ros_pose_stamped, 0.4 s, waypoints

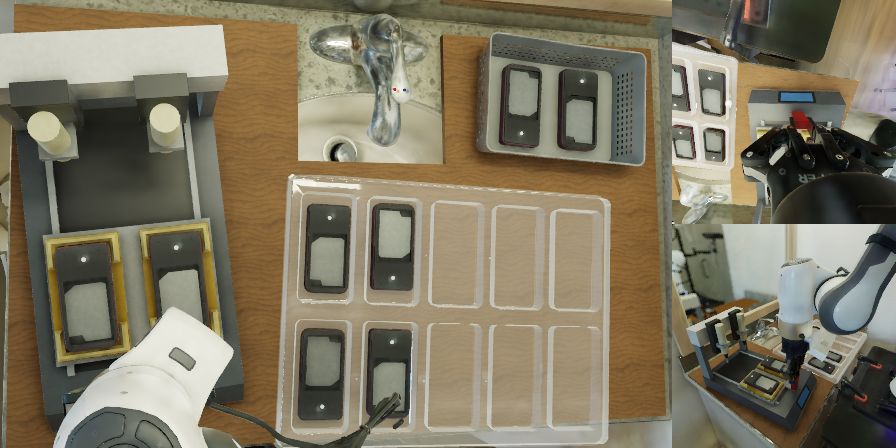R 320 251 110, -1 0 -100, -19 98 0, 27. Camera 435 236 868, 8 -23 -97, 6 -97 23
pose: {position: {x: 0.3197, y: 0.2514, z: 0.1103}, orientation: {x: 0.095, y: -0.995, z: 0.002, w: 0.005}}
gripper: {position: 0.0273}

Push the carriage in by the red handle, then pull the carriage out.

pose: {position: {x: 0.2970, y: 0.2474, z: 0.1113}, orientation: {x: 0.091, y: -0.996, z: -0.001, w: 0.003}}
gripper: {position: 0.0000}
